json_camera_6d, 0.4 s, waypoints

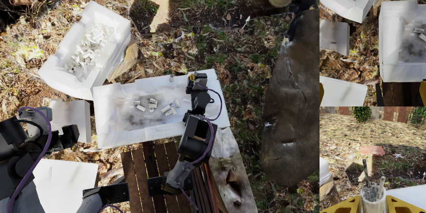R 175 -151 878, 0 -93 38, 100 1 1, 19. L -335 82 586, -7 -25 97, 99 -16 3, 93. Camera 973, 0 -23 -97
{"right": {"position": [0.175, -0.151, 0.878], "rotation": [0.010, -0.378, -0.926, 1.000, 0.008, 0.008], "gripper": 0.019}, "left": {"position": [-0.335, 0.082, 0.586], "rotation": [-0.143, -0.955, -0.258, 0.987, -0.157, 0.035], "gripper": 0.093}}

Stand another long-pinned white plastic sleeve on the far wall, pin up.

{"right": {"position": [0.176, -0.154, 0.872], "rotation": [-0.005, -0.357, -0.934, 1.000, 0.010, -0.009], "gripper": 0.000}, "left": {"position": [-0.335, 0.082, 0.586], "rotation": [-0.142, -0.955, -0.259, 0.987, -0.156, 0.034], "gripper": 0.093}}
